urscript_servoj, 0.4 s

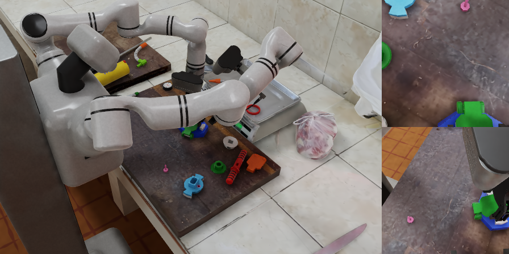R joints 70 72 -108 -41 -76 -109 88, 359 -147 226, -21 45 -87, 91 42 0, 58. L joints -100 -105 131 26 88 91 -73, 361 -7 102, -11 -5 -99, -49 87 1, 59. Camera -221 -833 1010, 42 60 -68, 82 -58 0
servoj([1.2155, 1.2521, -1.8814, -0.7117, -1.3316, -1.9016, 1.5277]) # right
rq_move(16) # right
servoj([-1.7515, -1.8377, 2.2868, 0.4540, 1.5426, 1.5838, -1.2665]) # left
rq_move(11) # left

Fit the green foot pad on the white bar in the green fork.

rq_move(14) # right
servoj([-1.7284, -1.8561, 2.2992, 0.4730, 1.5556, 1.5572, -1.2807]) # left
rq_move(10) # left
